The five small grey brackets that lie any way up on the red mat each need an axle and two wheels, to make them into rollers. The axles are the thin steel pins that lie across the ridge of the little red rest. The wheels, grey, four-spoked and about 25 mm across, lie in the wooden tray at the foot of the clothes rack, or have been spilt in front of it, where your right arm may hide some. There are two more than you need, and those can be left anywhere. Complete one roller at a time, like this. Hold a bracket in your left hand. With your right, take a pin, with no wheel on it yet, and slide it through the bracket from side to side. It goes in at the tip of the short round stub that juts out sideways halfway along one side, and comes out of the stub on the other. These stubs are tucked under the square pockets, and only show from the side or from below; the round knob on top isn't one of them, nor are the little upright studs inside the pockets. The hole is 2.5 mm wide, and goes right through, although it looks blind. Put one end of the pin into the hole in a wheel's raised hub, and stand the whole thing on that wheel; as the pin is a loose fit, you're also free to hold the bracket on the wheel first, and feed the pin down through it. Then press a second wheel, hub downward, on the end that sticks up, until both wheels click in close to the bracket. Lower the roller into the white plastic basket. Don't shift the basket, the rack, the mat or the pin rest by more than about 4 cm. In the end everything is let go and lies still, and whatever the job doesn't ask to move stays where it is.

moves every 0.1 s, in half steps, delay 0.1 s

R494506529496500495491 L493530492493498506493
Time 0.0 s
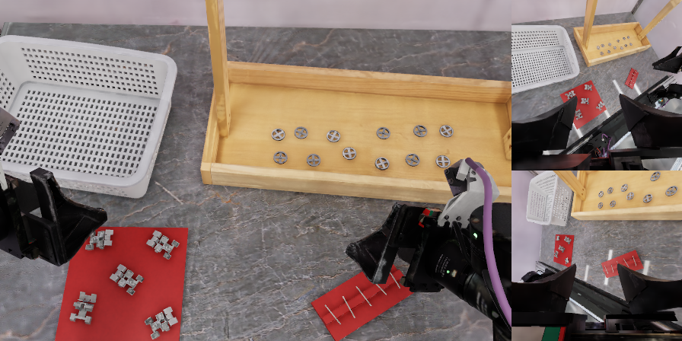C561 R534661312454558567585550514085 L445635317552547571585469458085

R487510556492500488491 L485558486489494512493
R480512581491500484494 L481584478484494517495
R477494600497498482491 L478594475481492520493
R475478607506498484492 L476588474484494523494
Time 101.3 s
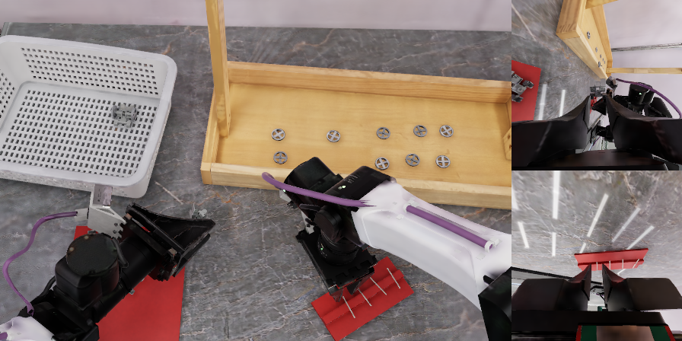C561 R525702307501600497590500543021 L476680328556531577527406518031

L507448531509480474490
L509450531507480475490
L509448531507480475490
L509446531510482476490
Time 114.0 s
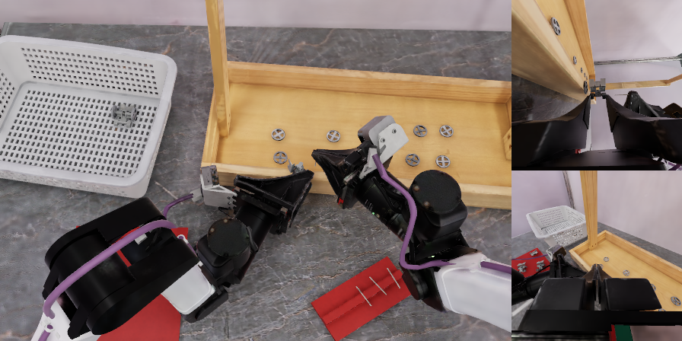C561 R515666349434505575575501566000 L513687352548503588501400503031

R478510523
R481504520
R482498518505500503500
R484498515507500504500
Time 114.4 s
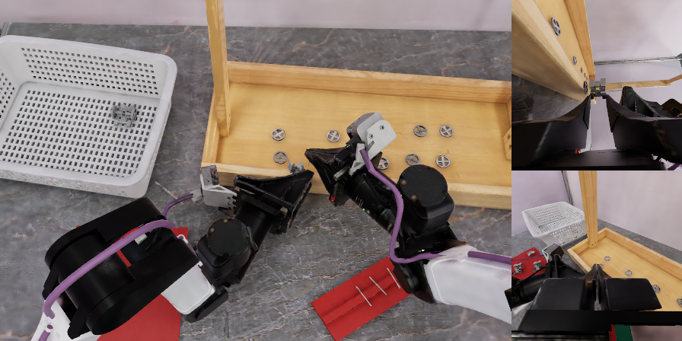C561 R513670351434508575575501566000 L513687352548503588501400503031

R483500513507500504500
R483502513507500504500
R484496511507500504500
R486490510507502504500
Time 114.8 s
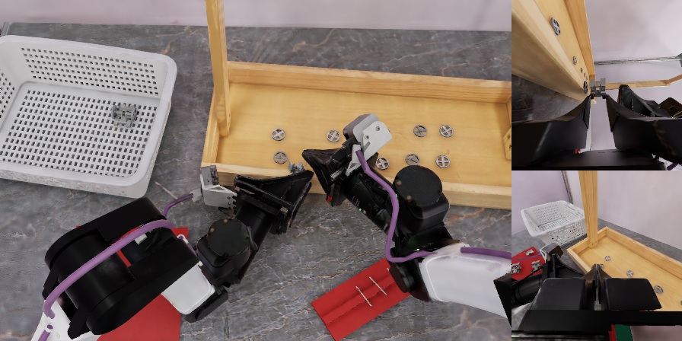C561 R512672351434507575575501566000 L513687352548503588501400503031

R488488510507502504500
R488490510505500503500
R490490509505500503500
R490492509
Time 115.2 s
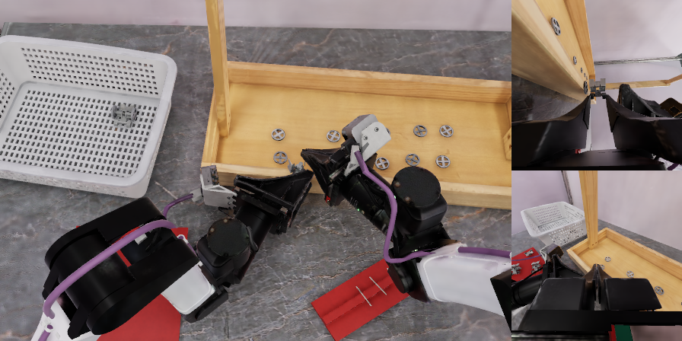C561 R512671351434506575575501566000 L513687352548503588501400503031

R492492507
R493494506
R497494503
R499496502
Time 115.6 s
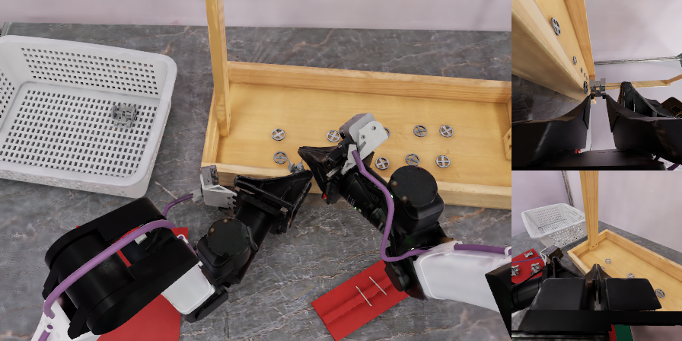C561 R511671352434505575575501566000 L513687352548503588501400503031

hold
hold
hold
hold
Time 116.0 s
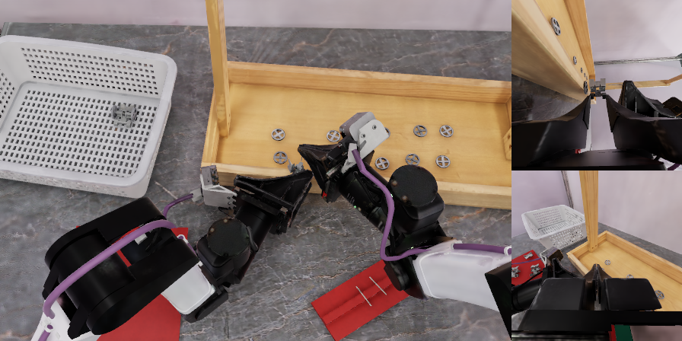C561 R511670353434504575576500566000 L513687352548503588501400503031

R499506498
R499510496
R499510496
R501508496
R501504496
R503504495
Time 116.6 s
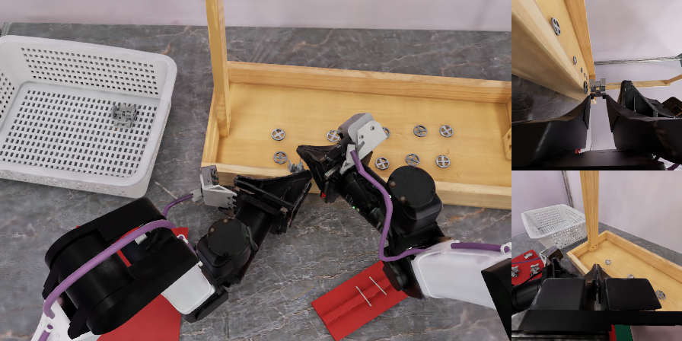C561 R510671353434504575575500566000 L513687352548503588501400503031

R503506495
R503506495
R503506495
R503506495
R503508495
R503508495
R503506495
R501504498
hold
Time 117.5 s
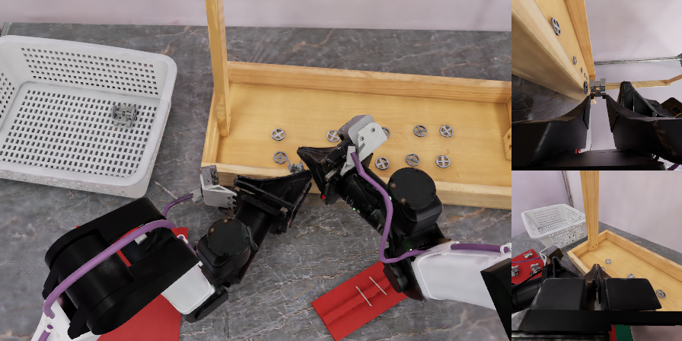C561 R511671352434504575575500566000 L513687352548503588501400503031

hold
R502500499
hold
hold
hold
hold
hold
hold
hold
R504500499
R504500499
R504500499
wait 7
R500500500498500499500
R500504500
R500506500
R500510500
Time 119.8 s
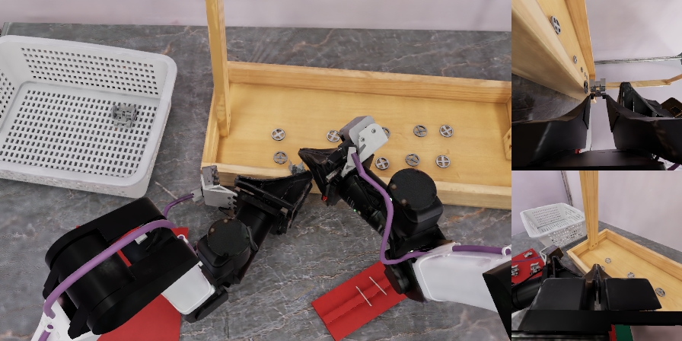C561 R511672352435505576576501565000 L514688352548503587501400503031

R500510500
R500510500
R500510500
R500508500
R500508500
R498508501
R498508499
R498508499
R500508500
R500508500
R500508500
R498506499
hold
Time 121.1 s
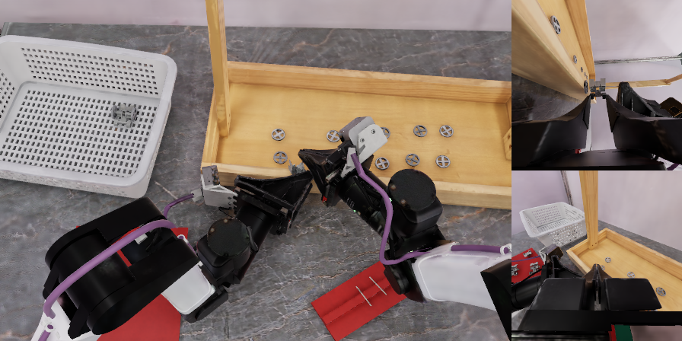C561 R511672352435505576576501565000 L514688352548503587501400503031

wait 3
R500502500
R500506500
R500508500498500499500
R500510500
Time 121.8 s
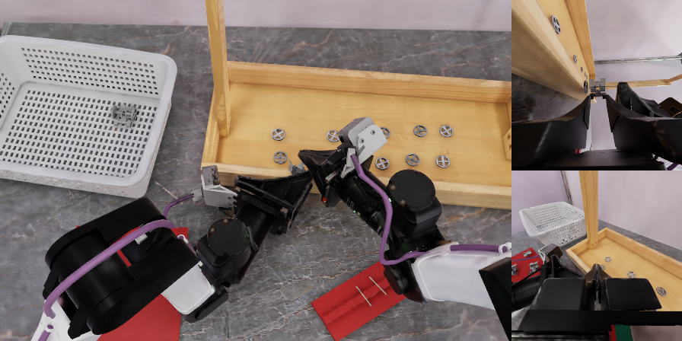C561 R511673352435506576576501565000 L514688352549503587501400503031

R500510500
R500512500496500499500
R500514500
R500512500
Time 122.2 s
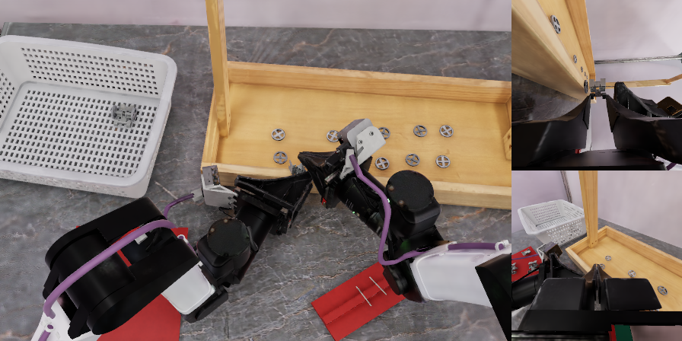C561 R511675352435507576576501565000 L514688352549503587501400503031

R500510500
R500508500
R500502500498500499514
R500500500498500499510
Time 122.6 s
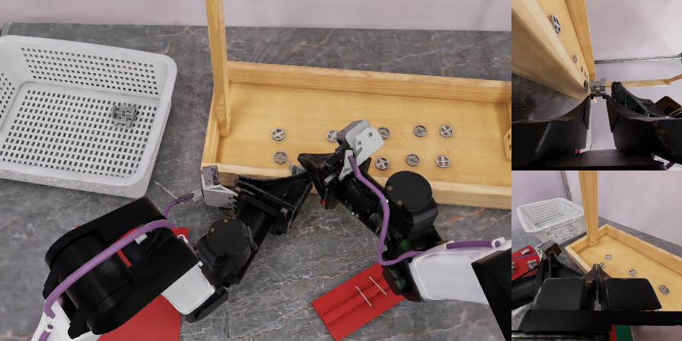C561 R511676352435507576576501565001 L514688352549503587501400503031

R498500499498500499508
R500498500
R501494502
R501492504
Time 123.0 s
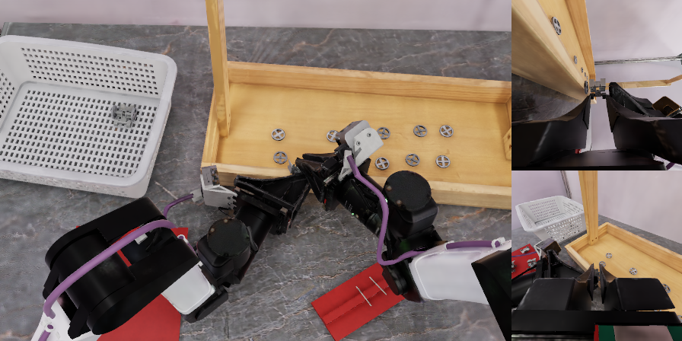C561 R511677352435509575576502565010 L514688352548503588501400503031

R501490502
R499488502
R507484494
R514478485
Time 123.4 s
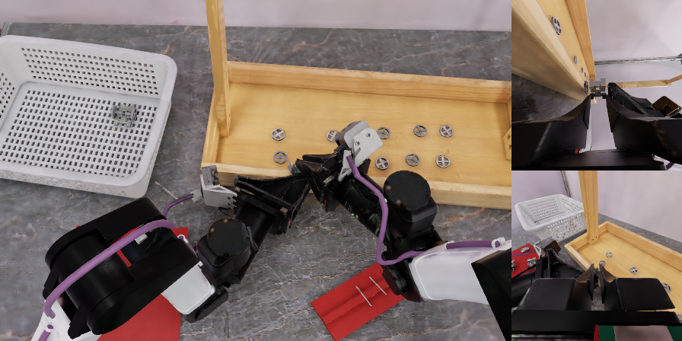C561 R511677352435510575576502565010 L514688352548503588501400503031

R521474479
R523474472
R542494500490506495504
R558514527476514490500
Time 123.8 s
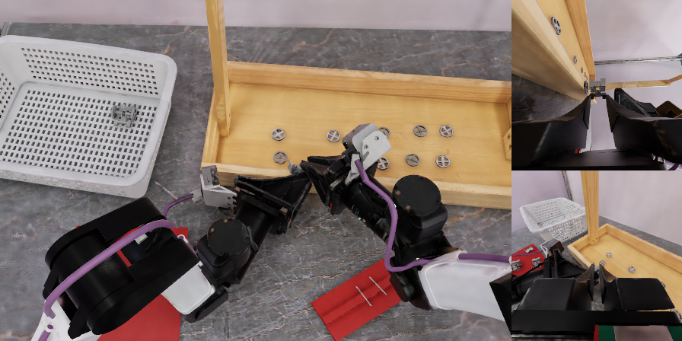C561 R513674349435509576576502565010 L514688352548503588501400503031

R550522529476512490500
R550522542471514488506
R550522544467514487506
R540512538474512489500
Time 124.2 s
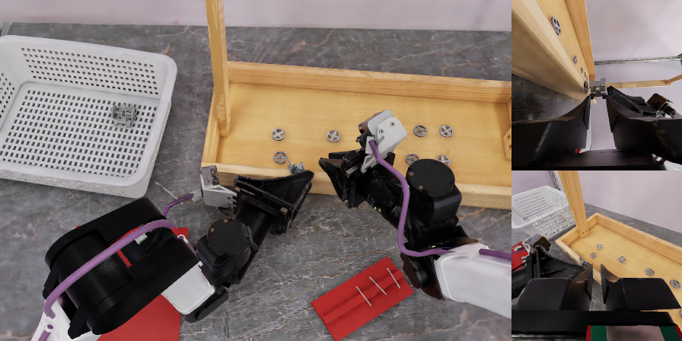C561 R521677353442522578581506559017 L514688352548503588501400503031

R552512543473514487506
R558526541468516484505
R548520536475512486500
R559526545470516484506
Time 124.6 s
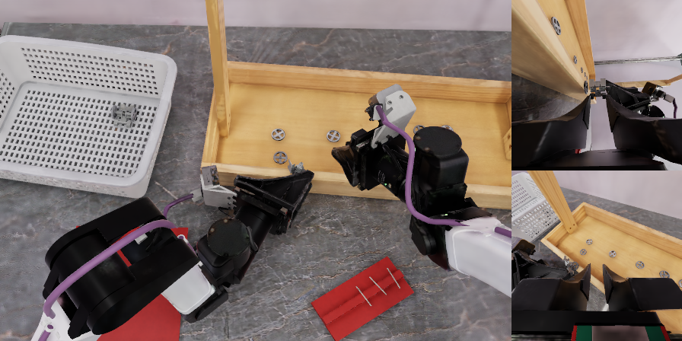C561 R528678360448535578585510552024 L514688352548503588501400503031

R562546542463516482506
R552546535466514483500
R561548538465516481505
R567550537461518480505
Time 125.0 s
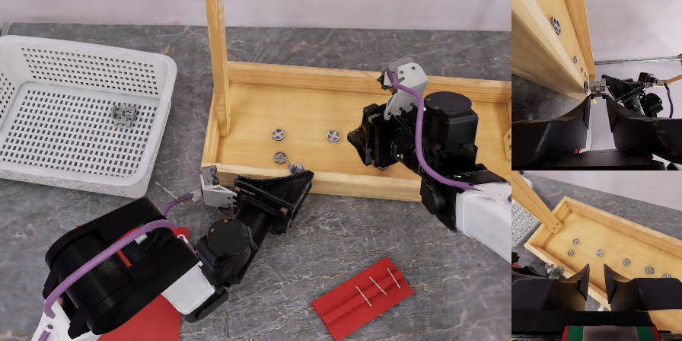C561 R536680367456547576589512544030 L514688352548503588501400503031

R556540534470514482500
R556540536465518481506
R551544531461518480506
R521540536456522477500
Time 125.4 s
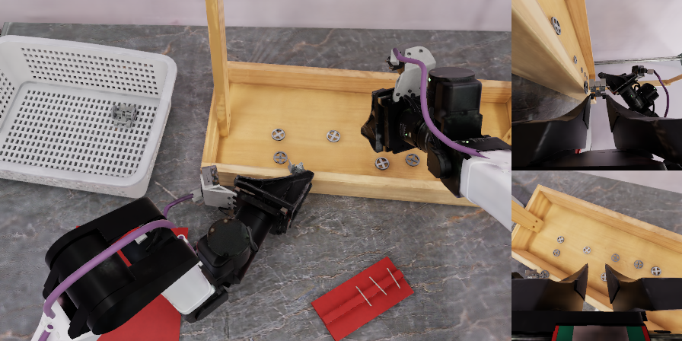C561 R542684374465561571593512535037 L514688352548503588501400503031

R497538532453524476500
R465540515449526475500
R436538502448526478500
R445536489457520481500
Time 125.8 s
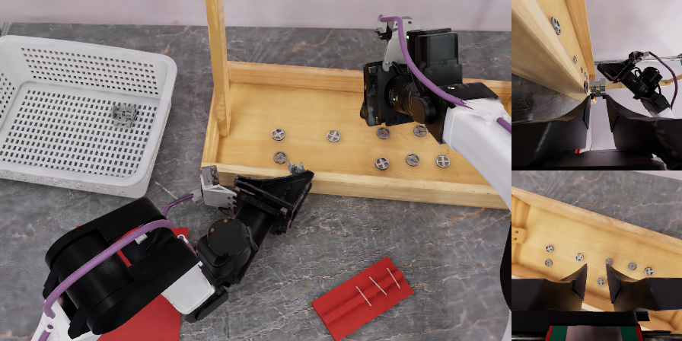C561 R541685383478575562597509524039 L514688352548503588501400503031

R459548481457522481500
R481556478459524481500
R483554490463524480500
R490546488470518484500
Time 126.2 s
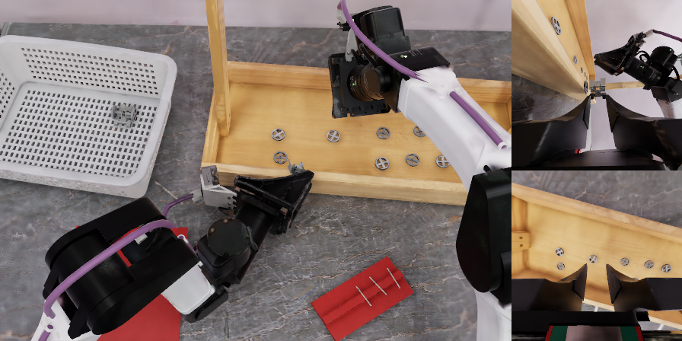C561 R532688385486585550599507516039 L514688352548503588501400503031

R490546480475512486500
R494542479482508489500
R497538490486508489500
R496538495491506490500
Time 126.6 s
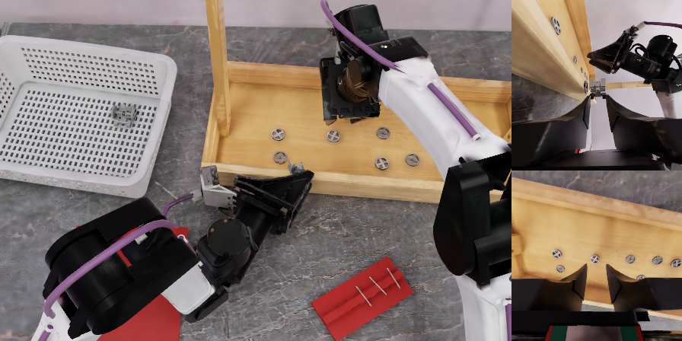C561 R530694383492590542599505510039 L514688352548503588501400503031

R493536498491504490500
R493534496491504492500
R491532498493504492500
R493530498493504492500
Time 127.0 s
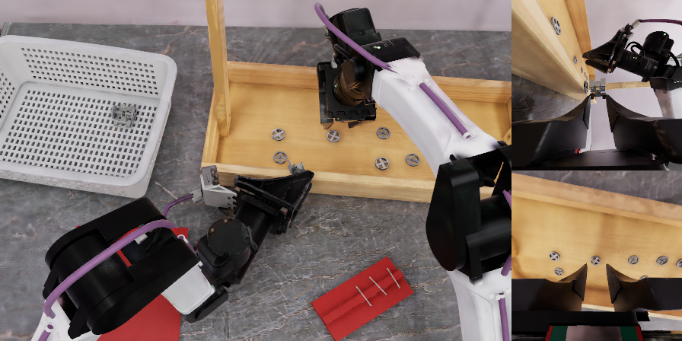C561 R529697383493592539600504508039 L514688352548503588501400503031

R495526497495502491500
R496520499496502493500
R498516499498502492500
R498516501498502492500
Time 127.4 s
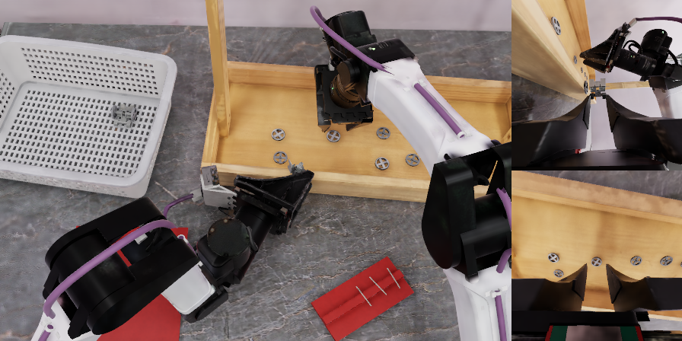C561 R529698383494592538600503507039 L514688352548503588501400503031

R498516501498500492500
R498516499498500492500
R498516499496500495500
R499510496
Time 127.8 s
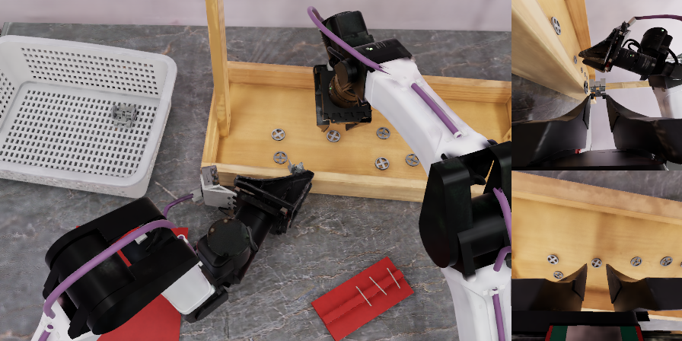C561 R528700384496593538600502507039 L514688352548503588501400503031

hold
R504498501
R502496501
R501496502
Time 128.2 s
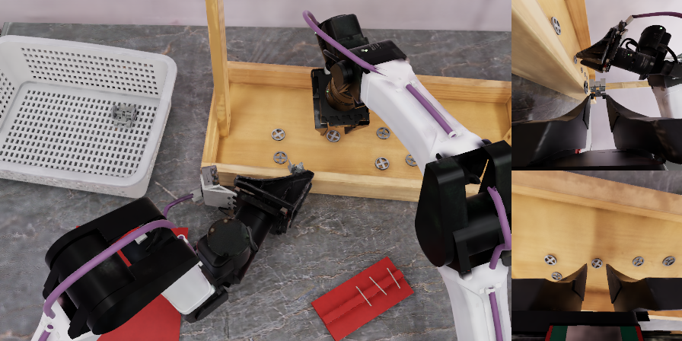C561 R528701383498593536600500507039 L514688352548503588501400503031

R501496502
R501496502
R501496502
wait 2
R500504500
R500510500 L500502500
R500514500
R500520500
R500526500 L500504500
R499530498 L500504500
R499526498 L500504500
R500520500 L500504500
R500516500 L500506500
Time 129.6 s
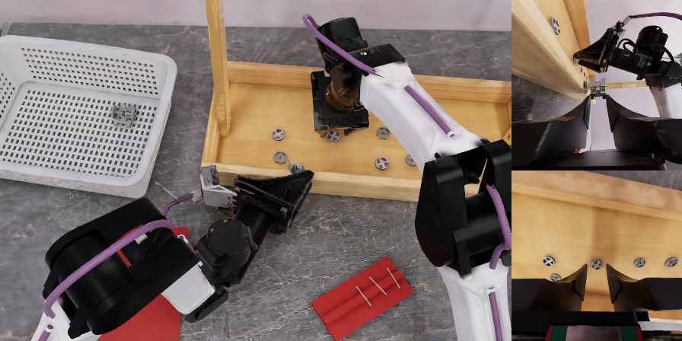C561 R528703383498593536600500506039 L514687352548503588500400503031

R500516500 L500506500
R500518500 L500506500
R499514498 L500508500
R500508500 L500506500
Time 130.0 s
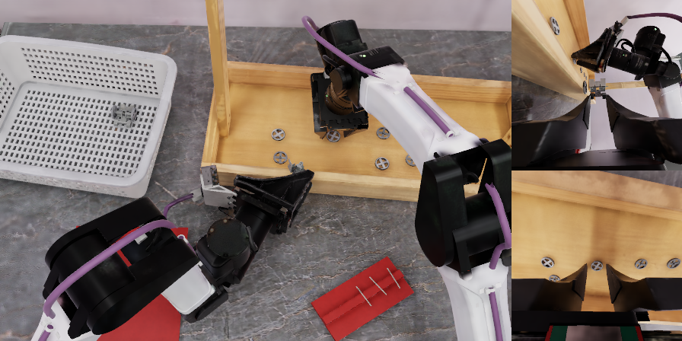C561 R528704383498593536600500506039 L514687352548503588500400503031

R500504500 L500506500
L500504500
hold
hold
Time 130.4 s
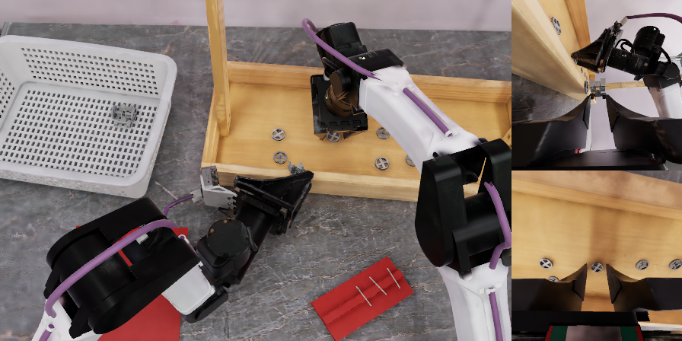C561 R528705383497593536600500506039 L514688352548503588500400503031

hold
hold
hold
R500500500500500500460
R501500502500500500461
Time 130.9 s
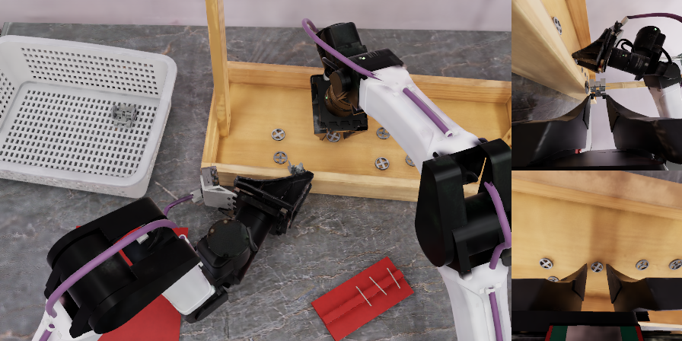C561 R528705383497593537600500506032 L513688352548503588501400503031

R500500500500500500475
R500500500500500500477
R500502500500500500477
R500500500500500500477
R500490500
R501478498
R501466498
R501454498
R491412484
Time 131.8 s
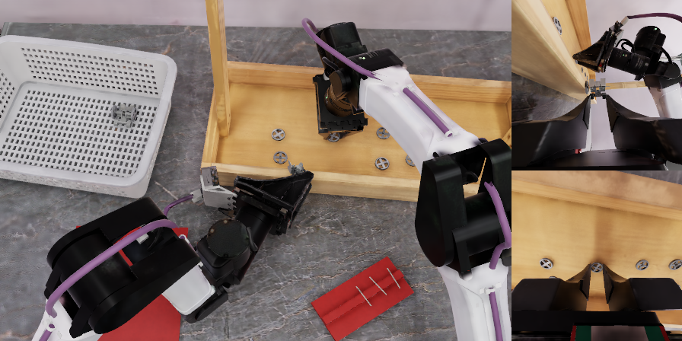C561 R528704383497593536600500506024 L513688352548503588501400503031

R482378468
R476352447
R477368450
R474354445
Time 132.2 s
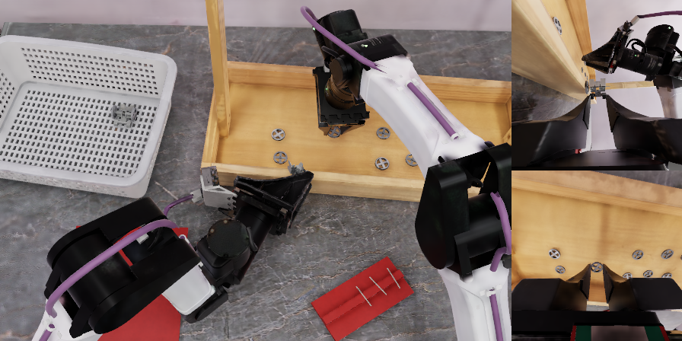C561 R527695380497594535600500506024 L513688352548503588501400503031

R472366431
R468376411
R461402403
R462430407
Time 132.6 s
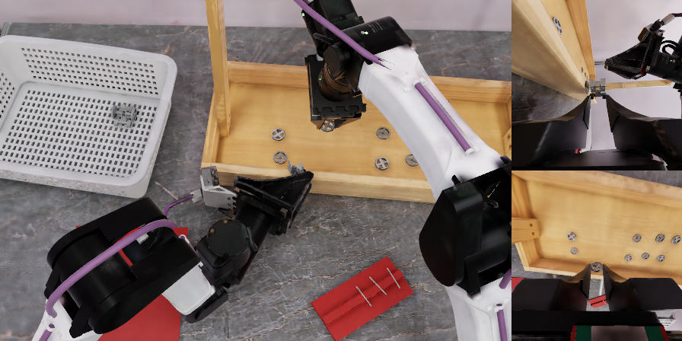C561 R521680372496593537600502507024 L513688352548503588501400503031

R474460420
R484478438498504494490
R490490459501504496490
R490490472
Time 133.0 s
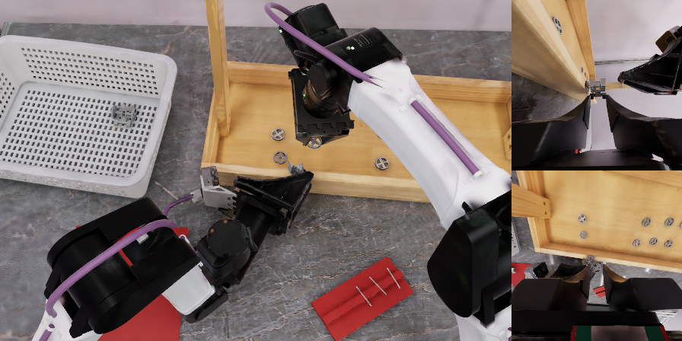C561 R515676362496593535600501508024 L513688352548503588501400503031

R488486481
R485478490508502500490
R484476494509502502490
R485480492508502500490
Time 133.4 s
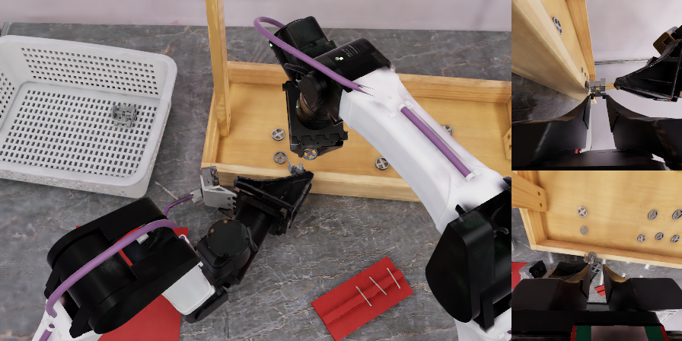C561 R514678359498594533600500507024 L513688352548503588501400503031

R485484492508500500490
R489484491508500500490
R492480494508500500490
R495474497508500500490
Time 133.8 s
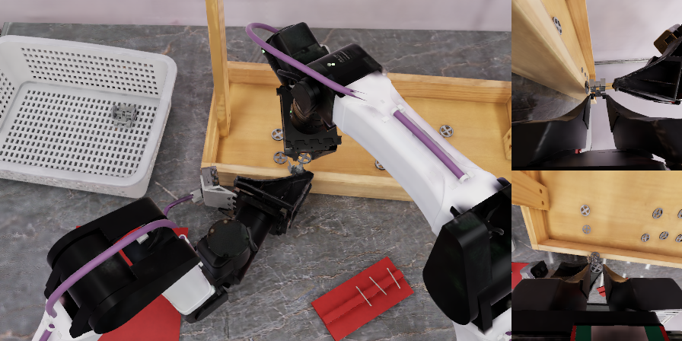C561 R512680358498594533600500507024 L513688352548503588501400503031

R498470501508502500490
R499470498508500500490
R499470498508500500490
R498470499508500500490
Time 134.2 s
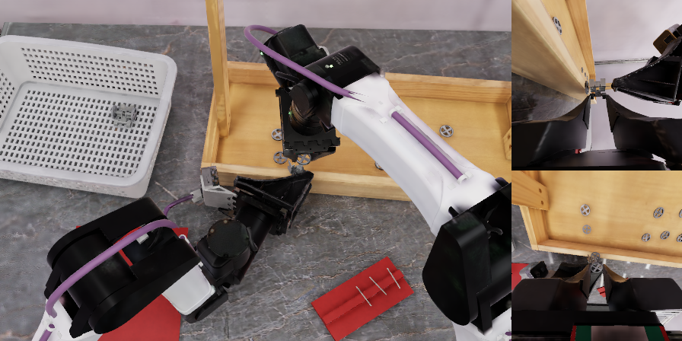C561 R511680358498594534600500506024 L513688352548503588501400503031

R498474499506500500490
R499486498
hold
hold
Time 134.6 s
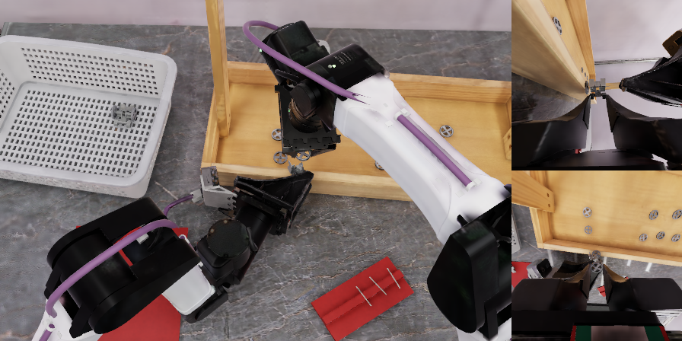C561 R511676357498593537600500507024 L513688352548503588501400503031

hold
R500506500
R499510498
R499514498
R499518498
R499518498
R498516499
R498512499
R498512499
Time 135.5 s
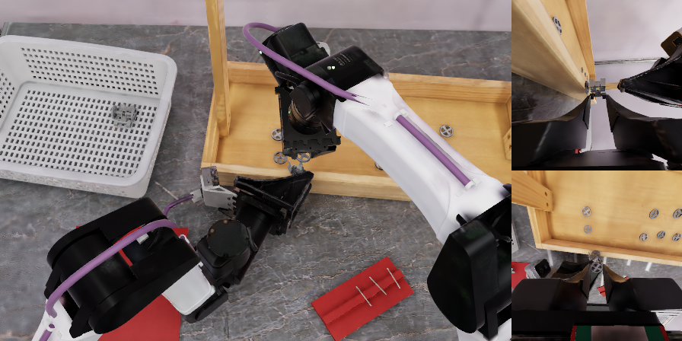C561 R511677357498593537600500506024 L513688352548503588501400503031

R498512499
R498510499
R498506499
R496502501
hold
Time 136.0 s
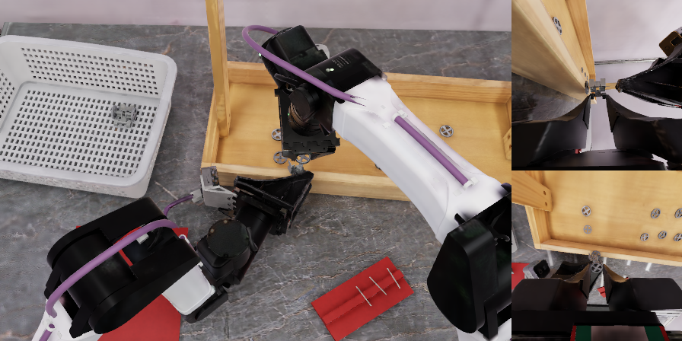C561 R511678357498593537600500506024 L513688352548503588501400503031

hold
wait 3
R502508499
R500514500
R500518500
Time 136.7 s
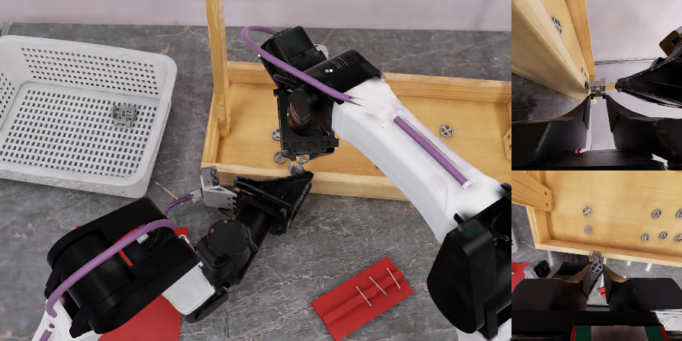C561 R511679357498593537600500506024 L513688352548503588501400503031

R498516501
R499516502
R499516502
R500512500
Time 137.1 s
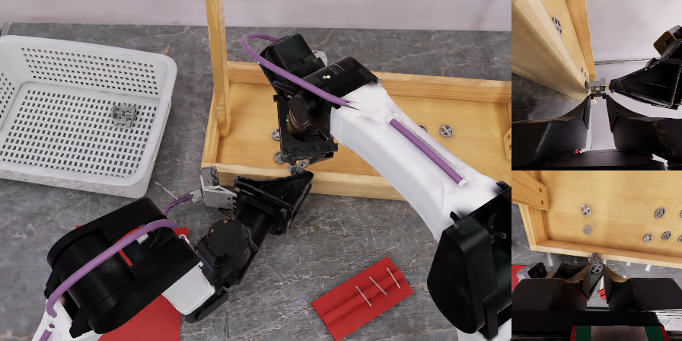C561 R511681357498593537600499506024 L513688352548503588501400503031

R500516500
R500518500
R500516500
R500510500
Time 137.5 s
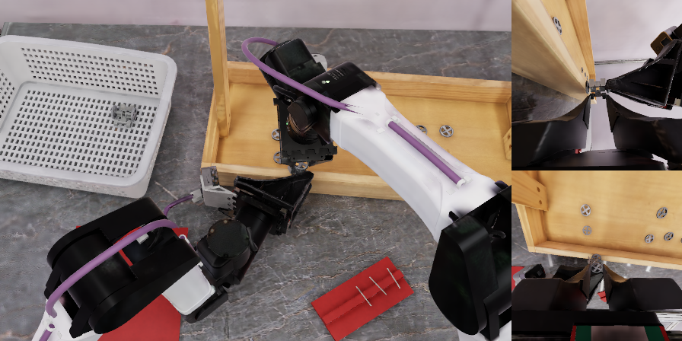C561 R511683357498593537600499506024 L513688352548503588501400503031

R500506500
R500506500
R500506500
R500506500
R500506500
R500506500
R500506500
R500506500
R500506500
R500506500
R500506500
R498506501
R500502500
R500498500
R500498500498500501514
R500498500498500501513
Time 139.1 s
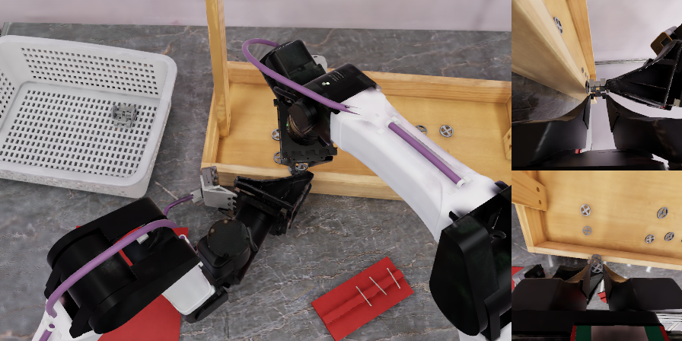C561 R511684357498593538600500506024 L513688352548504588501400504031

R498498501498500501512
hold
R500488500
R500476500
R498464501
